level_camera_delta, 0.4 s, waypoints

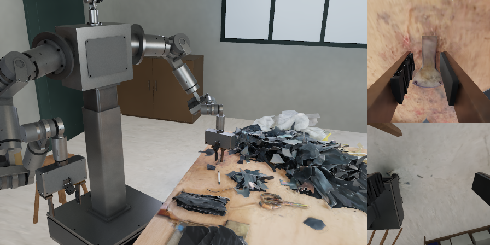R -414 700 1060, -2 100 -2, -64 -3 -77, 96. L 201 885 1815, 0 100 0, -83 0 56, 28. Base. Camera 910, 0 34 94, 100 0 0

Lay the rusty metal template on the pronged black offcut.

R500500500 L500511501500501500501 B500500500
